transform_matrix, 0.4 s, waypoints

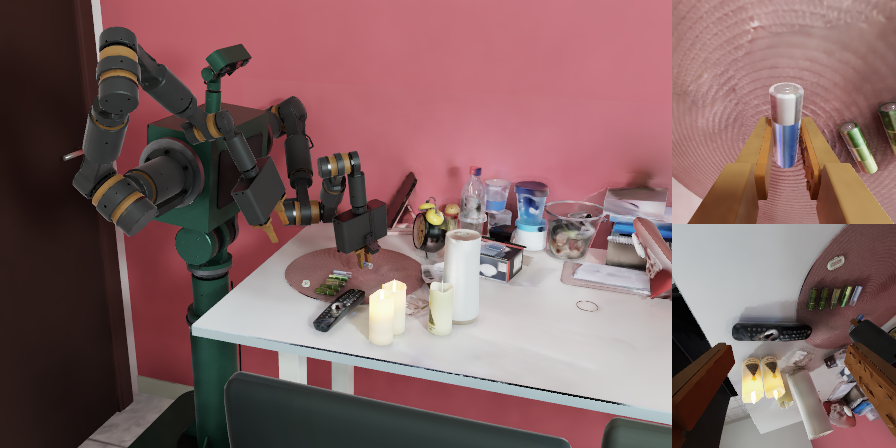R 275 -197 212, 29 28 -92, -4 96 29, 61. L 402 42 52, 6 14 -99, -53 -83 -15, 13. Camera 954 -1676 814, -32 88 -34, 94 34 0
right matrix: -0.958 -0.039 0.285 0.275 0.046 0.957 0.285 -0.197 -0.284 0.286 -0.915 0.212; gripper: 0.061
left matrix: 0.846 -0.531 0.056 0.402 -0.533 -0.834 0.142 0.042 -0.029 -0.150 -0.988 0.052; gripper: 0.013

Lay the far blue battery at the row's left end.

right matrix: -0.959 -0.040 0.282 0.275 0.045 0.957 0.288 -0.194 -0.281 0.289 -0.915 0.210; gripper: 0.060
left matrix: 0.924 -0.381 0.003 0.397 -0.381 -0.922 0.065 0.042 -0.022 -0.061 -0.998 0.045; gripper: 0.000
